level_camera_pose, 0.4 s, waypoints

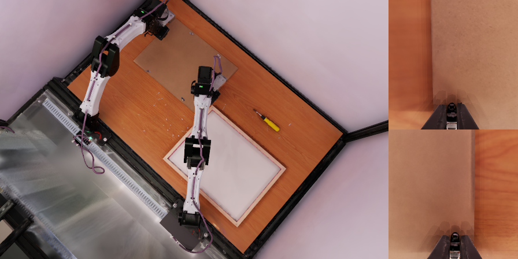R 79 1340 433, 26 93 25, 73 -1 -68, 7. L -152 1340 739, 23 94 26, 75 0 -66, 7. Camera 1357, 0 98 19, 100 0 0
R520835358526593525573499432007 L462835435523594526575500434007

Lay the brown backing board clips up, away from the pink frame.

R520835358525593526574499433020 L462834435524593528574501433020
